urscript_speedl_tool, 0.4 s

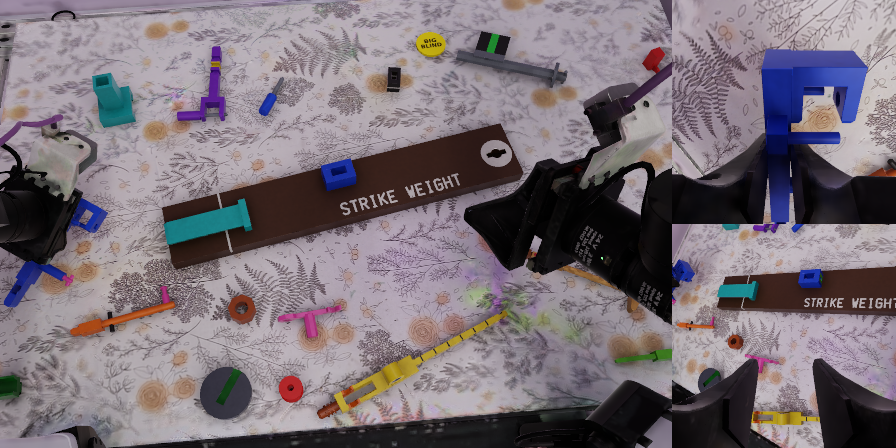R 145 527 263, -57 36 74, 81 40 43, 42. L -376 741 328, 8 88 47, 88 16 -45, 14. Camera 813, -1 91 42, 100 1 0

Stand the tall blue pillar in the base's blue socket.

speedl(in_tool([-0.132, -0.062, 0.123, 0.14, -0.60, -0.07]), a=5) # right
rq_move(132) # right
speedl(in_tool([0.230, 0.192, 0.014, -0.14, 0.70, 0.47]), a=5) # left
rq_move(255) # left
